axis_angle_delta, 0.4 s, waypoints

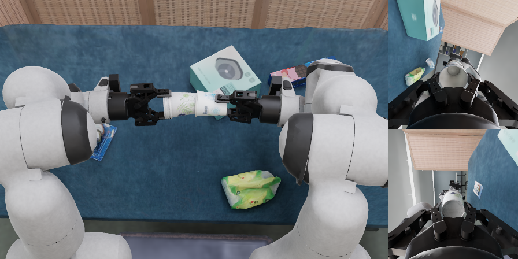R 434 -63 248, 7 100 -1, 0 -1 -100, 58. L 434 75 243, 9 -100 -1, 26 1 97, 72. Camera -195 -19 1365, 44 2 -90, 4 -100 0

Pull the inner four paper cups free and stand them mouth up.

right position: 0.7 -1.5 0.0; rotation: 0.01 -0.04 -1.00 1.8; gripper: 5.8
left position: 0.6 1.4 0.3; rotation: -0.25 -0.27 0.93 1.9; gripper: 7.2
